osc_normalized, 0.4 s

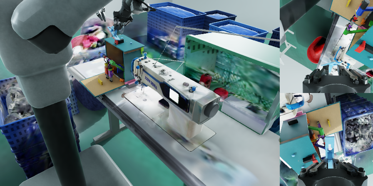R 399 123 370, -5 63 -77, -95 20 24, 13. L 404 251 392, -8 -78 -62, 87 25 -43, 24. Camera -124 -763 711, 50 65 -58, 80 -61 0

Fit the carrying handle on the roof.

[-0.017, 0.166, -0.045, 0.045, -0.002, 0.294, 0.87, -0.024, -0.024, 0.011, 0.162, -0.070, -0.080, 0.46]
